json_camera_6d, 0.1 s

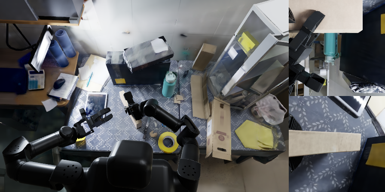R -111 77 1250, -29 -7 96, 88 -41 24, 35. L -203 99 1120, 84 -47 28, 3 -47 -88, 94. Camera 1227, 2 -47 -88
{"right": {"position": [-0.111, 0.077, 1.250], "rotation": [-0.372, -0.912, -0.175, 0.882, -0.406, 0.239], "gripper": 0.035}, "left": {"position": [-0.203, 0.099, 1.120], "rotation": [-0.548, -0.746, 0.378, 0.026, -0.467, -0.884], "gripper": 0.094}}

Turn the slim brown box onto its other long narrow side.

{"right": {"position": [-0.111, 0.077, 1.250], "rotation": [-0.372, -0.912, -0.175, 0.882, -0.405, 0.239], "gripper": 0.075}, "left": {"position": [-0.203, 0.099, 1.120], "rotation": [-0.548, -0.746, 0.379, 0.026, -0.467, -0.884], "gripper": 0.094}}
